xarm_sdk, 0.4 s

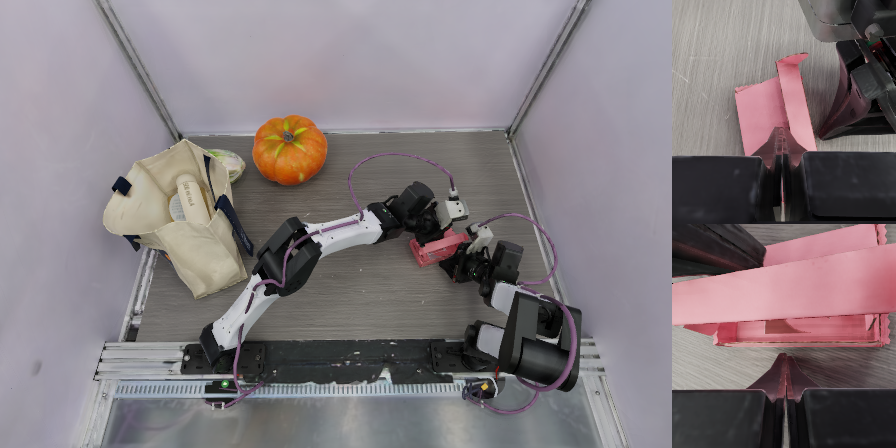R 247 -273 20, 72 46 -52, 31 -88 -35, 0. L 296 -257 87, 10 -85 -52, -99 -12 1, 0. Camera -168 12 962, 50 1 -87, -1 -100 -2
right.set_servo_cartesian([246.6, -273.1, 20.5, -146.2, -51.0, -8.3])
right.set_gripper_position(0)
left.set_servo_cartesian([295.6, -257.0, 87.1, 179.2, -58.6, -82.5])
left.set_gripper_position(0)

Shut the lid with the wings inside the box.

left.set_servo_cartesian([300.2, -242.5, 87.3, 179.4, -59.6, -84.4])
